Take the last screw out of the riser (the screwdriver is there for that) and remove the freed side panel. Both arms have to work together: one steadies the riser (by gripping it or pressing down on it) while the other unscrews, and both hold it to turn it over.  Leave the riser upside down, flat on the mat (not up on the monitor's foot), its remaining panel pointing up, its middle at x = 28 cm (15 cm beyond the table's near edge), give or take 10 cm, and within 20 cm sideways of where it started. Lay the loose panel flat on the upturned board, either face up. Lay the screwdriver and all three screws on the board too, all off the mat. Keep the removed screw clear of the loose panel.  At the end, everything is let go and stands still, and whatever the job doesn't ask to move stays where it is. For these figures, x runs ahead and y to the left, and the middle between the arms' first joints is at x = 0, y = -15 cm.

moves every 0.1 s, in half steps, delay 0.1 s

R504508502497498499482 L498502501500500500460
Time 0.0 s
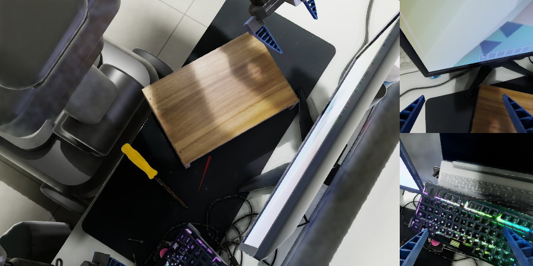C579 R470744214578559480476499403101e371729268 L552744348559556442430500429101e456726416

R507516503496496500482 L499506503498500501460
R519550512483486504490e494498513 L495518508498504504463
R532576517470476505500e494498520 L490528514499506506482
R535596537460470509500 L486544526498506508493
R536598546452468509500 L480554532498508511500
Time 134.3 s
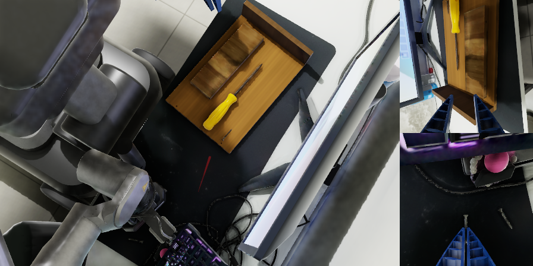C579 R475798261517597481442494419003e432704223 L510772375543565437450575543027e445673439

R544498610515430502498
R540498607513428499498
R540496605511428495498
R536494605509428492498
R538494604509428487498
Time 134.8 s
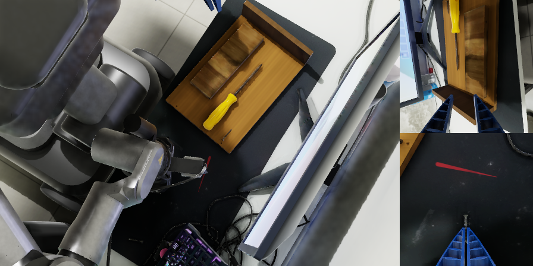C579 R485797290523597507506506400003e444704231 L510772375543565437450575543027e445673439

R536494605508428483498
R535492603508430479498e536502534
R533492600507432477498e532504536
R531492597506436475498
R522500572502454480498
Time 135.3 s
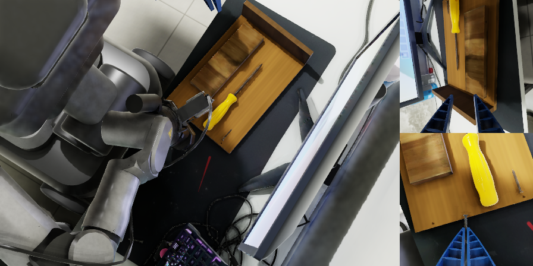C579 R494795317530590531567504426003e453704239 L510772375543565437450575543027e445673439

R513510546500470486498
R505520523500484493498
R502524506
R498518501
R496510500e486518500
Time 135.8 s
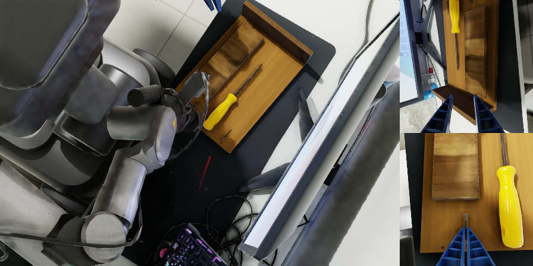C579 R496798323531588535576499435003e456706244 L510772375543565437450575543027e445673439

R497504502e487516499
hold
hold
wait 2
R501502497500500500518
R501502497500500500518
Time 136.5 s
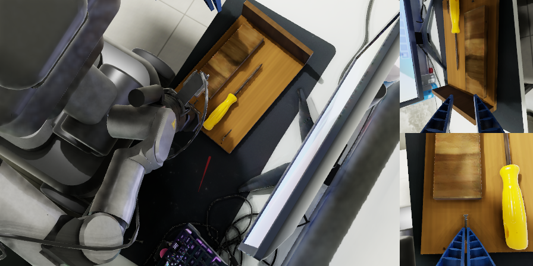C579 R496799323531588536577499436007e454707244 L510772375543565437450575543027e445673439

R499500498500500500513
hold
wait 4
R500498500
R498486497500502500500
R496474490501504502500
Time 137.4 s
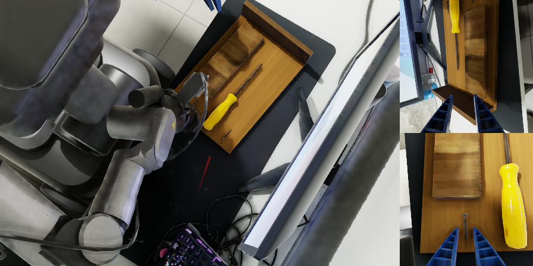C579 R495798323530588535576500435020e453707241 L510772375543565437450575543027e445673439

R489476460502516503500
R478486428502528506500
R462502403500538507500
R455508391502544506500
R446512385502544506500
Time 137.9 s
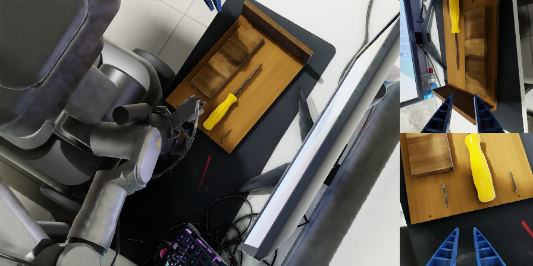C579 R489796303535589528556503417020e441705230 L510772375543565437450575543027e445673439

R445510383502544506500
R445508383499544503500
R445506383498544501500
R440504387498544501500
R440502387497542499500
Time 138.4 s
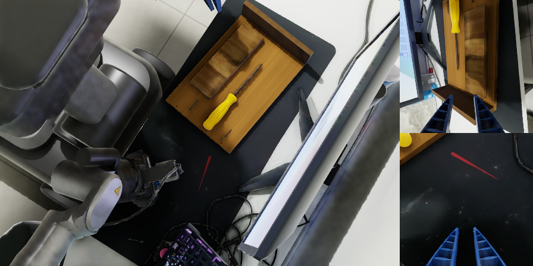C579 R476797273542590511518504402020e416702218 L510772375543565437450575543027e445673439

R436500389498540497500
R435498387496540498500
R437498398496536498500
R446496411495530496500e431466499
R462500444497518499500
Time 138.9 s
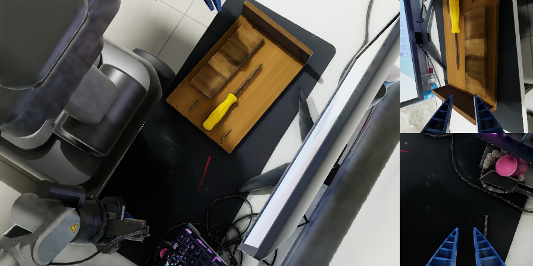C579 R460796245546588493484500401020e395693214 L510772375543565437450575543027e445673439

R479500471498510501500
R494498487
R500500496
hold
hold
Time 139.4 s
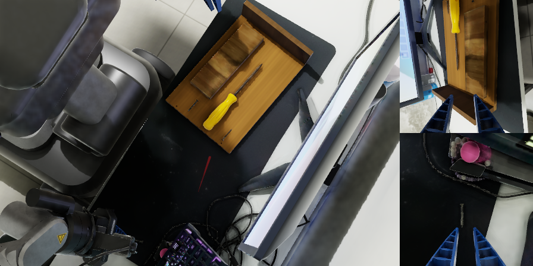C579 R458796242546588491480500402020e391691214 L510772375543565437450575543027e445673439

hold
R506502501
R507504500
R509504499
R509504499
R509504499
R509504499
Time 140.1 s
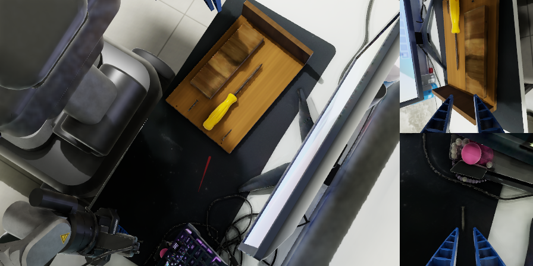C579 R459798242546588491480500402020e392692214 L510772375543565437450575543027e445673439

R510504501
R510504501
R509504499
R509504499
R509504499501498497500
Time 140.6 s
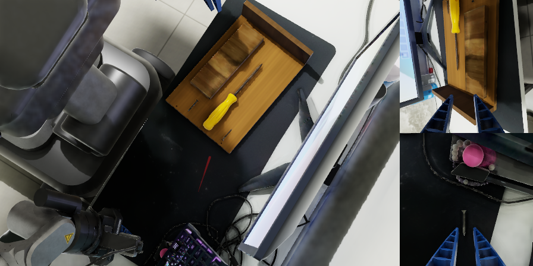C579 R461799242546588491480500402020e394694214 L510772375543565437450575543027e445673439

R509504499
R506506498
R508506502
R510504501
R509504499
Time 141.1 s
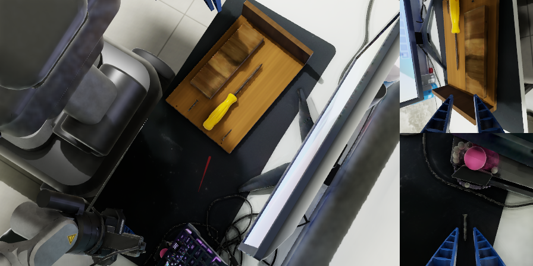C579 R463800242547588491481500402020e395695215 L510772375543565437450575543027e445673439

R509504499
R510504501
R510504501
R508504502
R506504501
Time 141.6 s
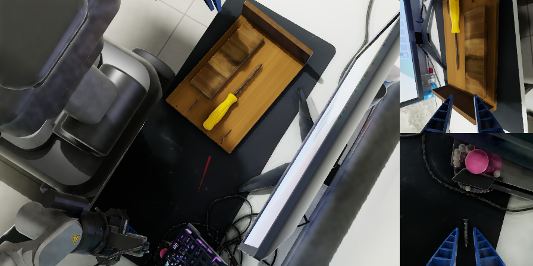C579 R464801243547588491481500402020e396696215 L510772375543565437450575543027e445673439

R504504500
R502504499
R503504501
R501506502
R500506500
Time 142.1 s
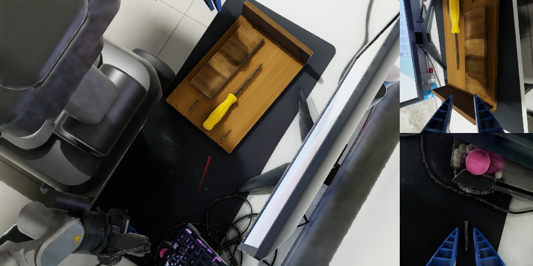C579 R465802242547588491481500402020e396697215 L510772375543565437450575543027e445673439

R500506500
R498508501
R500500500
R500500500
R499504498
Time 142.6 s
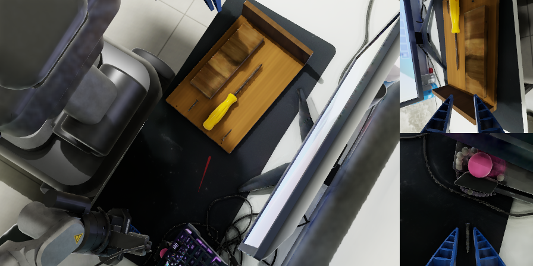C579 R465802243547588491481501402020e396697215 L510772375543565437450575543027e445673439

hold
hold
hold
R500502500499500498480
R500502500499500498480
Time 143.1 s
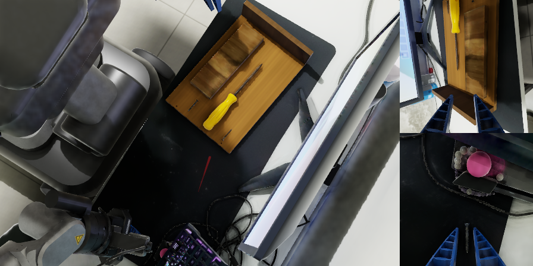C579 R466802242548588491481500402005e396697215 L510772375543565437450575543027e445673439

R497502502500500500493
R499498498
R500496500
R500494500
R501484502
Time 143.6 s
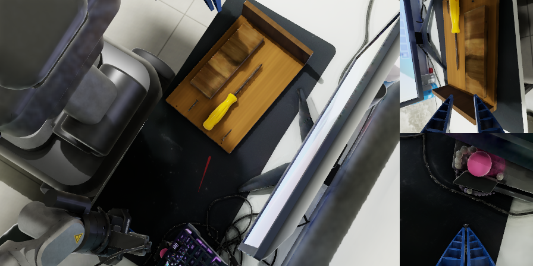C579 R465802243547588491481500402003e397697215 L510772375543565437450575543027e445673439

R501474502
R514472526503490501498
R524474549504484502498
R539482587504474502498
R546494613506466501498
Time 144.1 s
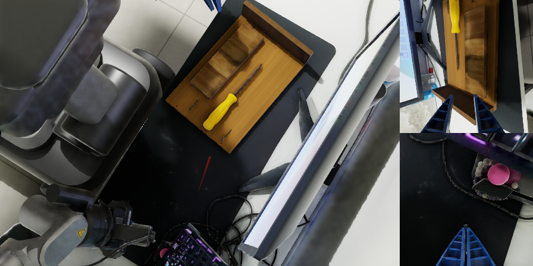C579 R468797252545589497492501400003e402697215 L510772375543565437450575543027e445673439

R550496627507462500498
R548496624504460502498
R546494625503460501498
R546492625504458500498
R542492625502456499498
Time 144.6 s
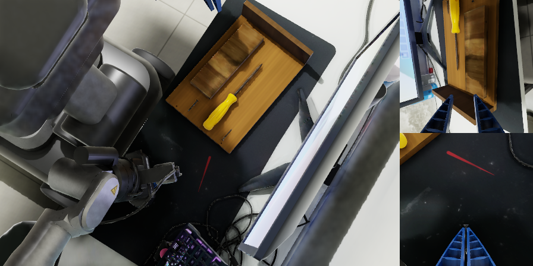C579 R479797285539590518528506404003e422706222 L510772375543565437450575543027e445673439

R543490624500456496498e588528553
R537488628501454494498e584524561
R535488627500454493498
R534488621496456490498
R532490617496458490498
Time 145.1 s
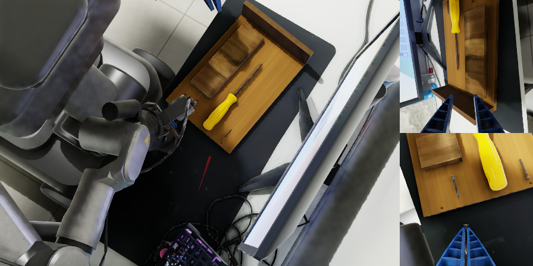C579 R487795317532589532565503424003e443711236 L510772375543565437450575543027e445673439

R522500583497470492498
R516508551498480494498
R507518522498490497498
R505518508
R501514502
